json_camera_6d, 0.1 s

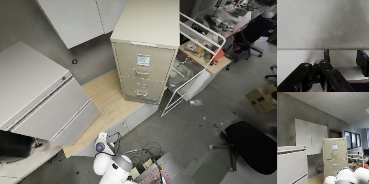R -373 481 1203, -25 19 95, -80 51 -31, 44. Camera 1178, 0 -51 -86
{"arm": {"position": [-0.373, 0.481, 1.203], "rotation": [0.545, 0.838, -0.021, -0.800, 0.513, -0.311], "gripper": 0.044}}

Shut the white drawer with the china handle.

{"arm": {"position": [-0.390, 0.468, 1.219], "rotation": [0.547, 0.837, 0.007, -0.795, 0.523, -0.308], "gripper": 0.044}}
